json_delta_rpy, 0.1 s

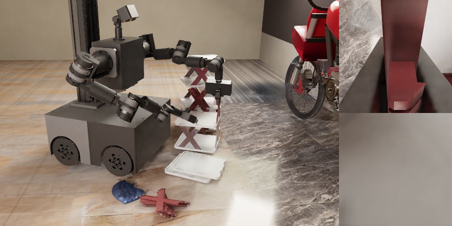R 360 243 208, 19 85 -49, 94 -30 -15, 86. L 525 300 317, -3 31 -95, -100 -7 1, 6. Camera 946 -1667 973, -34 88 -34, 93 36 0

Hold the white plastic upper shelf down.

{"left": {"position": {"x": -0.5, "y": 1.4, "z": 1.7}, "rotation": {"roll": -1.0, "pitch": 0.0, "yaw": 0.0}, "grip": 0.00}}
